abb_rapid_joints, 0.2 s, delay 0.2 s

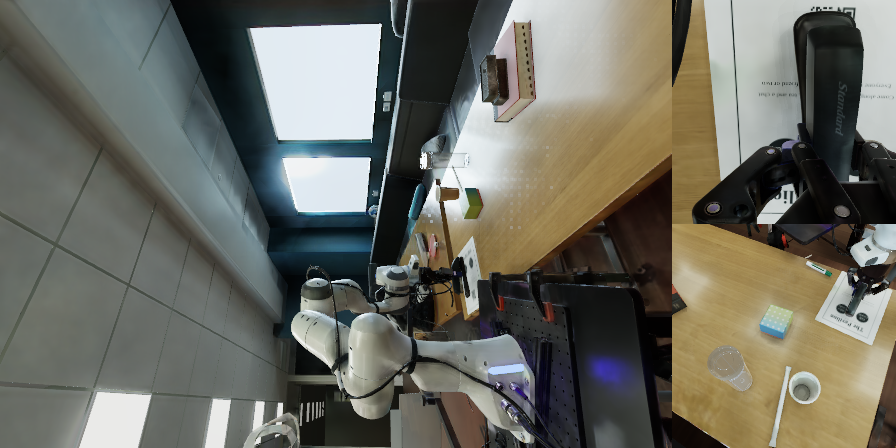R joints 70 47 0 -105 0 151 49, 217 590 57, -1 -1 -100, -34 94 -1, 31. Camera 207 -832 514, 16 99 4, 0 4 -100
MoveAbsJ [69.8,46.9,0.0,-104.9,-0.2,150.8,49.0], vmax, fine, tool0;
g_MoveTo 30.9;

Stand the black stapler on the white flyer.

MoveAbsJ [70.0,47.1,-0.1,-104.9,-0.5,151.4,49.9], vmax, fine, tool0;
g_MoveTo 0.5;
